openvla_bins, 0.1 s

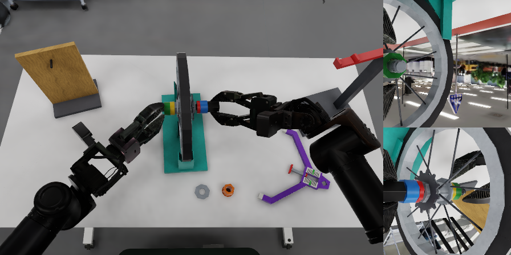R 61 -57 801, -83 -13 54, -3 -96 -28, 28. L -76 -45 793, 65 -65 39, 5 -48 -88, 54. Camera 861, 3 -42 -90

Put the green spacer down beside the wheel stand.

128 128 128 128 128 128 0 129 129 129 128 128 128 40
